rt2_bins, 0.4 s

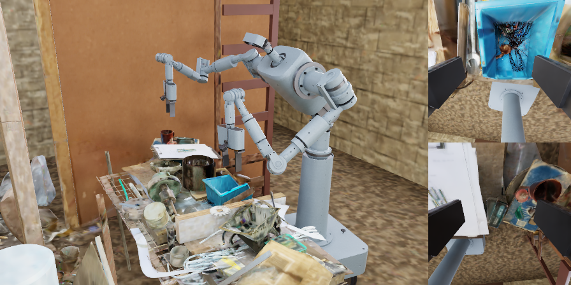R 477 -493 270, 0 0 -100, -3 -100 0, 88. L 376 190 198, -2 10 -99, 21 -97 -10, 88. Camera 1001 1677 896, -32 -88 -34, -94 34 0

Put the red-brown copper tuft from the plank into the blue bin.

1 128 128 128 128 128 128 1 128 128 128 128 128 128 1
